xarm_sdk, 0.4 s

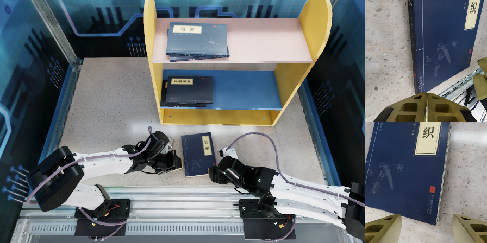R 138 -131 41, 47 39 -79, 26 -92 -30, 46. L 151 18 48, 6 -68 -73, 6 -73 68, 0. Camera -167 -3 945, 50 1 -86, 0 -100 -1
right.set_servo_cartesian([137.5, -130.8, 41.4, -159.1, -32.4, 4.2])
right.set_gripper_position(421)
left.set_servo_cartesian([150.8, 18.5, 48.3, 137.2, -0.1, 4.9])
left.set_gripper_position(0)

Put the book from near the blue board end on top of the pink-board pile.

right.set_servo_cartesian([153.0, -125.2, 55.2, -154.4, -37.2, -1.7])
right.set_gripper_position(414)
left.set_servo_cartesian([150.8, 19.0, 46.8, 137.2, -0.3, 5.0])
left.set_gripper_position(2)
